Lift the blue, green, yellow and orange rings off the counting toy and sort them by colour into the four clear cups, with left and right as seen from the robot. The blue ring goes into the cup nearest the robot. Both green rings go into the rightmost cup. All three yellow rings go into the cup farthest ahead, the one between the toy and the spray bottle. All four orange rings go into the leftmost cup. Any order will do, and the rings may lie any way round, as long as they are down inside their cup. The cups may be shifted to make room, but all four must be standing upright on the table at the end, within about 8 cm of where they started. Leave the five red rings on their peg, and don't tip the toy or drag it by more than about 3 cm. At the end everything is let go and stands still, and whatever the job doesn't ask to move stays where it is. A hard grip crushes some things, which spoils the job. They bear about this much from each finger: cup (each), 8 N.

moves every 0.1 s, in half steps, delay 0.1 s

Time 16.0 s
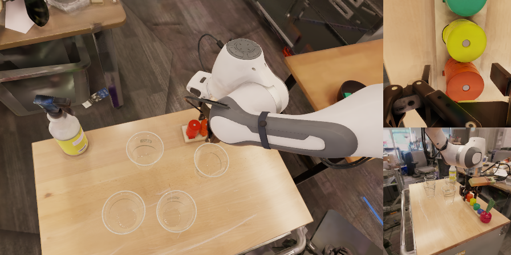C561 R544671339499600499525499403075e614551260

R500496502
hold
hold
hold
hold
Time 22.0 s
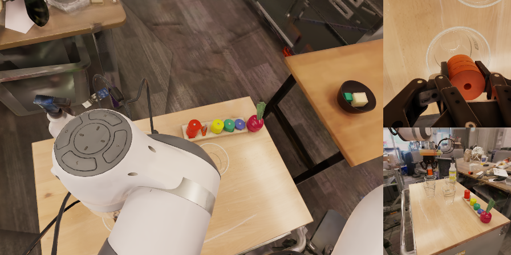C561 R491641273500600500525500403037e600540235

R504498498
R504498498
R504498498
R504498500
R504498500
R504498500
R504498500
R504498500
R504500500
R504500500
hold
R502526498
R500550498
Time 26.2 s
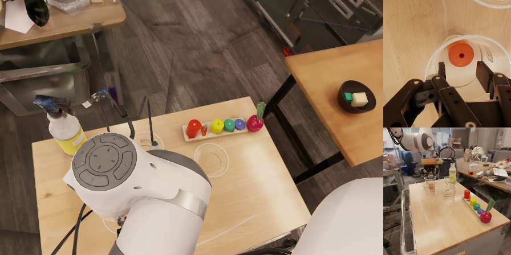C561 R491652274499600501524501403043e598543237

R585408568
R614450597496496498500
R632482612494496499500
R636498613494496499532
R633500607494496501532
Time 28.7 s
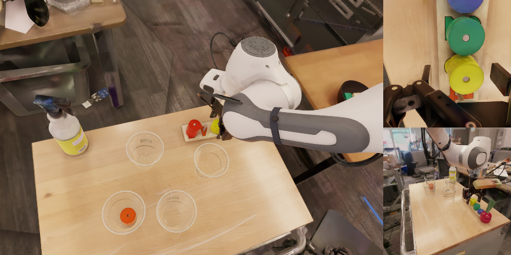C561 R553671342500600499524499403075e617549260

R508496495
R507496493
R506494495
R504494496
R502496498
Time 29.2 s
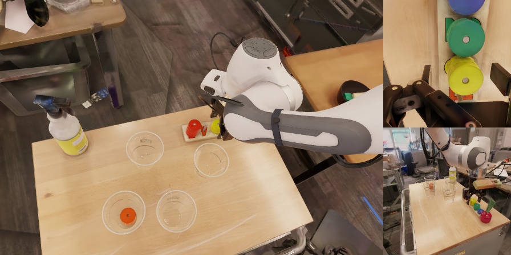C561 R554671342500600500525500403075e617548260

hold
hold
hold
hold
hold
R500502502498500500460
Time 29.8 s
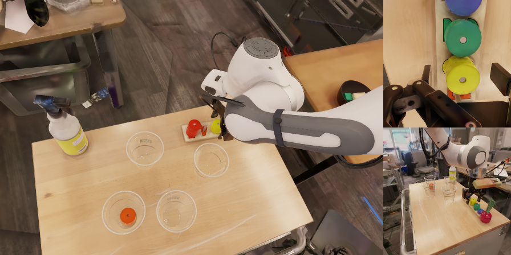C561 R554670342500600500525500403075e618547260

R500502502498500500460
R500502502498500500460
R498502500498500500460
R498502500498500500460
R496502500498500500460
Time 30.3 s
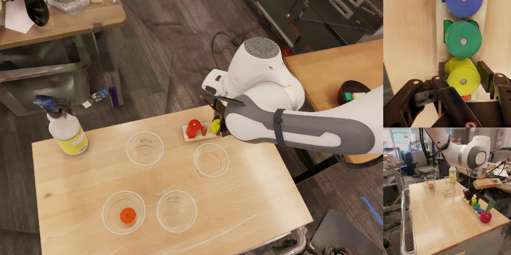C561 R554670342500600500526500403040e618547260

R496502500498500500463
R496502500498500500464
R496502500498500500464
hold
hold
hold
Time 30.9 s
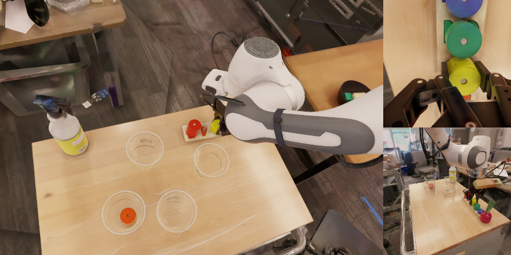C561 R554670342500600500526500403037e618547260

hold
R500486496
R501468494
R501450494
R503432494
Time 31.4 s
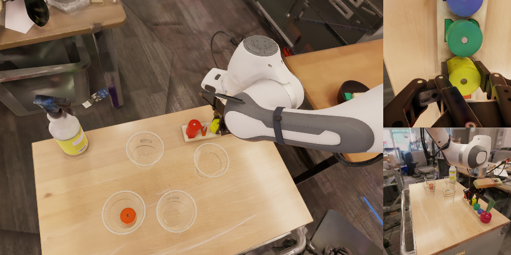C561 R554670342500600499526499403037e618547260

R503396492
R503366490
R475348472
R449342455
R407386431
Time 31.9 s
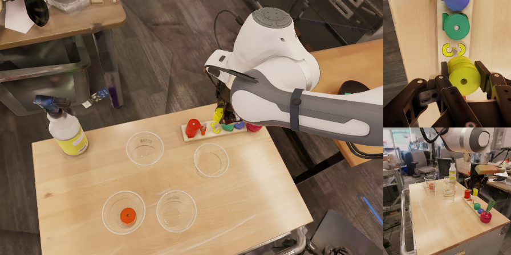C561 R551651342500600499526499404037e619542256

R377432414
R356474406
R348498404
R345506415502506498490
R346510423504506498490
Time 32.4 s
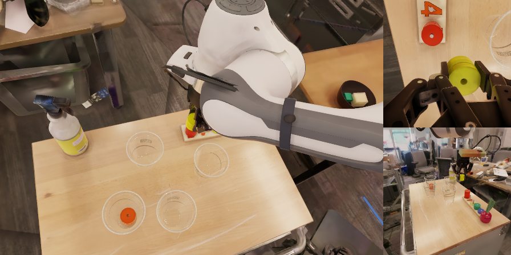C561 R524639323499600498528498404037e612541249

R351508434504506498490
R357508440504506498490
R402504467506506497490
R445504493506506497490
R479500512506506497490
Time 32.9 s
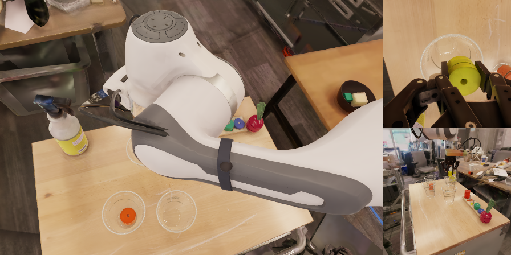C561 R502641310498600497528498404037e601549248

R496498519506504497490
R499496514506504495490
R499496510506504495490
R498496504506504497490
hold
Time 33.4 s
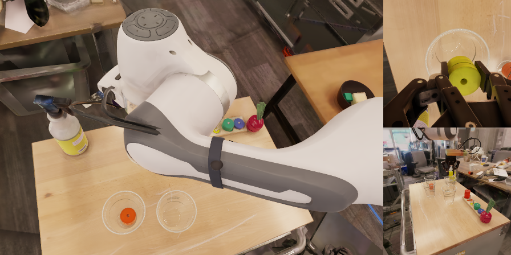C561 R500641312499600498526499404037e599551249

hold
hold
hold
hold
hold
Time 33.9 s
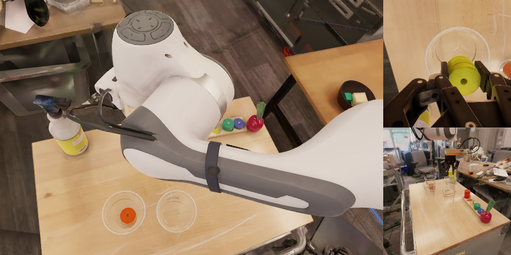C561 R500641312500600500525500403037e599551248

hold
hold
hold
hold
hold
R502524498
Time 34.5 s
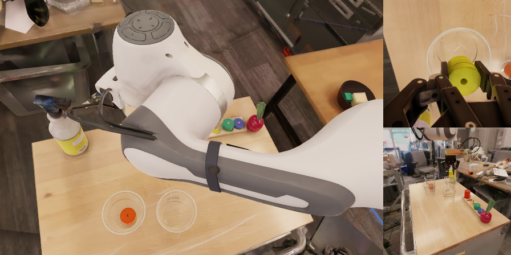C561 R500641312500600500525500403037e599551248

R502548496
R503572494
R503588494
R502578496
R500562498
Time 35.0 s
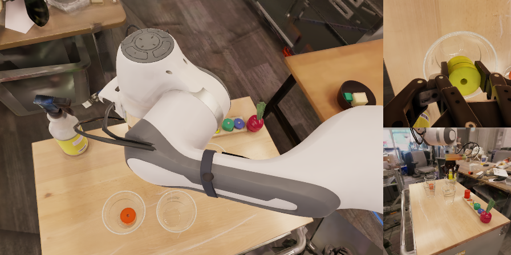C561 R500649311500600500526500403037e598552249

R500540500
R500526500
R500516500
R500514500
R500512500
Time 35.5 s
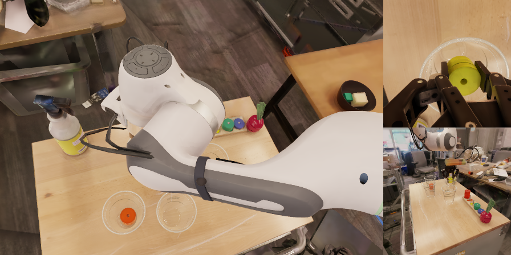C561 R500655311500600500526500403037e597555250

R500512500
R500512500
R500512500
R500510500500500500514
R498506500500500500506
R498502500500500500506
hold
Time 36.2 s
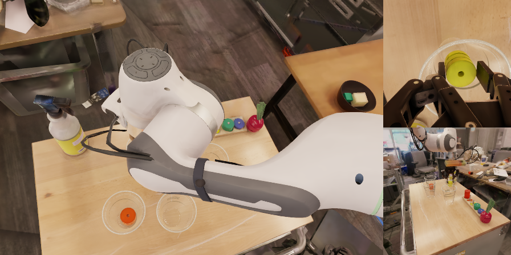C561 R500657311500600500526500403043e597555250

hold
hold
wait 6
R502478500
R506458497
R514414501
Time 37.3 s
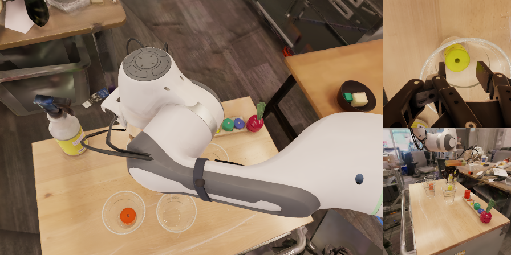C561 R500656311499600501525501403043e598554250

R526376499
R573388523
R617416545494500497500
R655458561492498497500
R675490565490498499500
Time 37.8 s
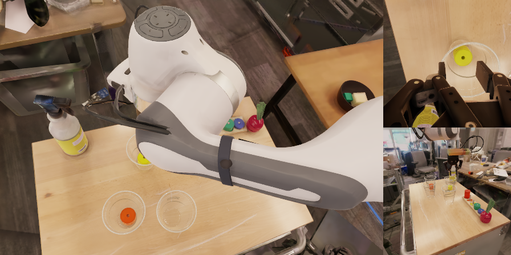C561 R509639321500600504524504403043e604547249

R677502561490498499532
R670502556492498503532
R664500552494498503529
R662498550494498505520
R658512549494498505511
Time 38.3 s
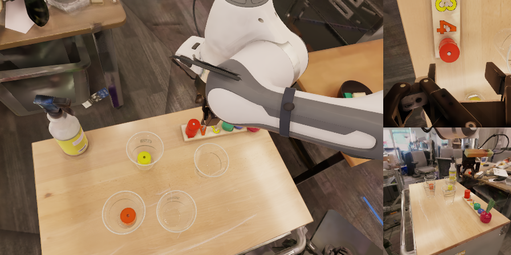C561 R538640337502600502523501403068e615541252

R653528547494498505500
R615576527494498505500
R577616506496496504500
R537636484497496506500
R512642477496496504500
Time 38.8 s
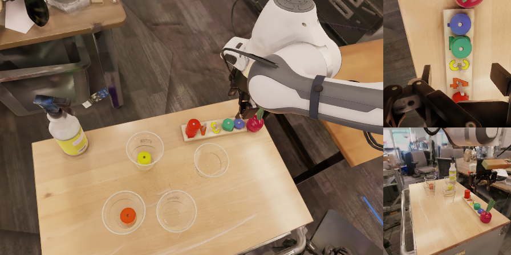C561 R562653348502600502522501402075e623541256

R504620480496496504500
R507596485
R507556493
R510526495
R508506497
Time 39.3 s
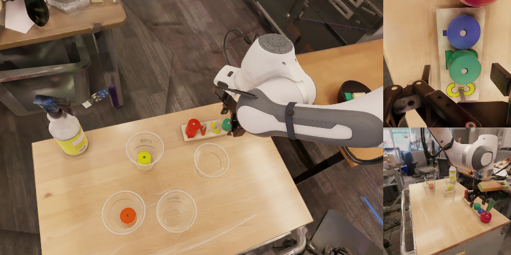C561 R562670345500600500522500402075e621546261

R508498497
R508498497
R510498497
R510498495
R508498495
R505498493
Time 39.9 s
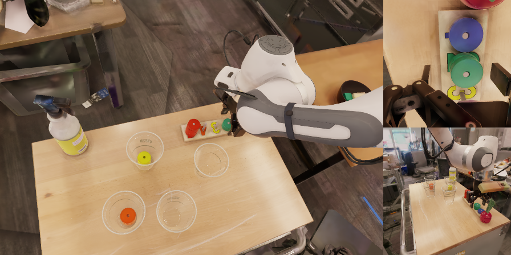C561 R563671346500600500523500403075e621547261

R503496492
R501496494
R501496494
R500496496
R500498498
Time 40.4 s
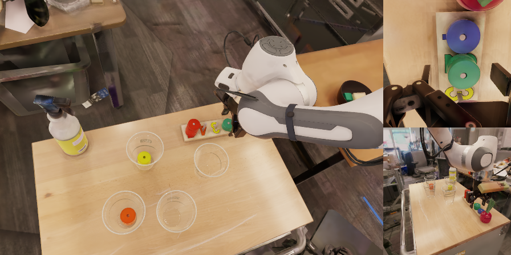C561 R563671345500600500524500403075e622546260

hold
hold
hold
hold
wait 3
R498502500498500500460
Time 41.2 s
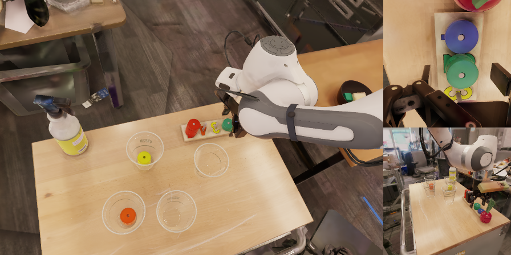C561 R563670345500600500524500403075e622546260

R498502500500500500460
R498502502500500500460
R498502502500500500460
R500502502500500500460
R500502502500500500460
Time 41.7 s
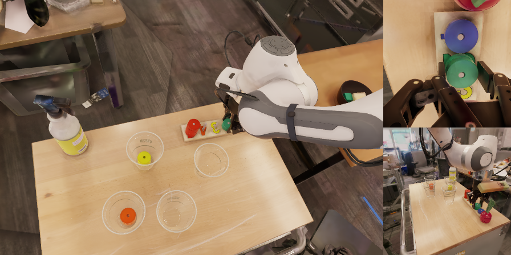C561 R563670345500600500524500403040e622546260

R500502502500500500464
R500502502500500500464
R500502502500500500464
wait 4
R502488498
R505474493
R505454493
R505432493
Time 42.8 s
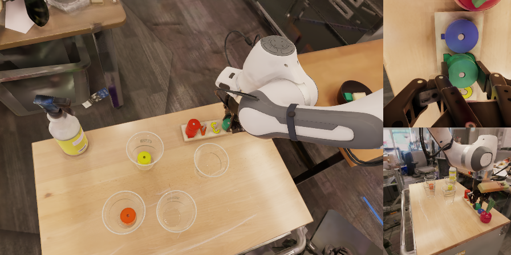C561 R563670345500600500524500403037e622545260

R507392489
R506360483
R494344456
R479344432
R459386391
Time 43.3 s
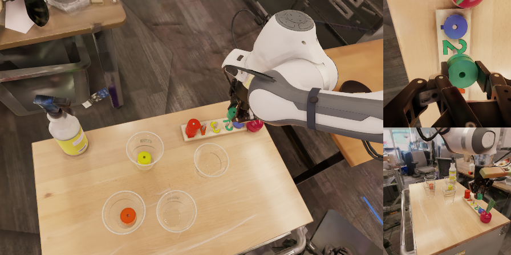C561 R562652345499600502523502403037e624538254

R446432361
R440472339496502496490
R439494331495504494490
R446498343498504496490
R449496354
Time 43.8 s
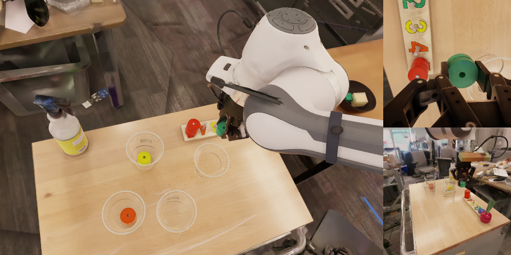C561 R546641319499600499526499403037e624530241

R474494402502506500490
R496490444504506500490
R512490477504506500490
R515490490502506500490
R513492493
